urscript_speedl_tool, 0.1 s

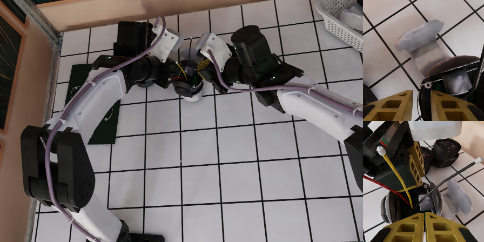R -97 726 442, -78 44 45, 49 -1 87, 0. L -180 766 475, 35 81 46, 80 -1 -59, 14. Camera 877, -19 91 38, 98 20 0

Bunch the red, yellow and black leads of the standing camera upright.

speedl(in_tool([0.004, -0.001, 0.011, -0.05, -0.08, 0.02]), a=5) # right
rq_move(255) # right
speedl(in_tool([0.015, 0.000, -0.020, 0.02, 0.06, 0.01]), a=5) # left
rq_move(219) # left
